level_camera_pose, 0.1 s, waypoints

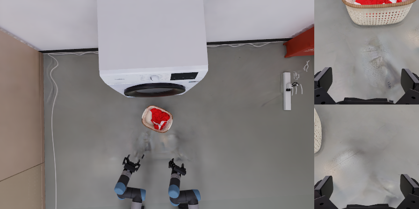R 183 1306 -404, 23 86 46, 88 2 -47, 85. L -195 1326 -376, 24 80 55, 89 4 -45, 85. Camera 1649, 0 100 7, 100 0 0
R546827149523586546588502453085 L451832156524580555589504455085

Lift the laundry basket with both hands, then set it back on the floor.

R537832176527577558591500458085 L454837188528566570592502462085
